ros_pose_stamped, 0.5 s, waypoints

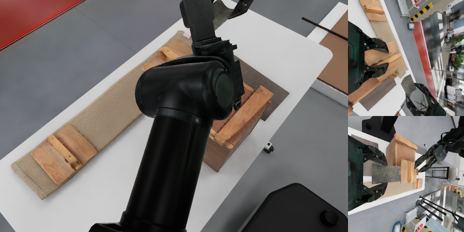R 568 -148 298, 2 67 -74, 100 2 5, 64. L 535 44 282, 66 -34 -67, -46 -89 0, 37. Camera 234 389 780, 36 -38 -85, -73 -68 0
right_pose: {position: {x: 0.5680, y: -0.1484, z: 0.2979}, orientation: {x: -0.646, y: -0.673, z: -0.270, w: 0.241}}
right_gripper: {position: 0.0640}
left_pose: {position: {x: 0.5348, y: 0.0438, z: 0.2815}, orientation: {x: 0.888, y: -0.214, z: 0.396, w: 0.097}}
left_gripper: {position: 0.0368}

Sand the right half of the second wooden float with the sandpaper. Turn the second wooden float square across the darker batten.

right_pose: {position: {x: 0.5760, y: -0.1238, z: 0.2900}, orientation: {x: -0.652, y: -0.674, z: -0.260, w: 0.230}}
right_gripper: {position: 0.0535}
left_pose: {position: {x: 0.5414, y: 0.0675, z: 0.2766}, orientation: {x: 0.833, y: -0.379, z: 0.372, w: 0.154}}
left_gripper: {position: 0.0375}
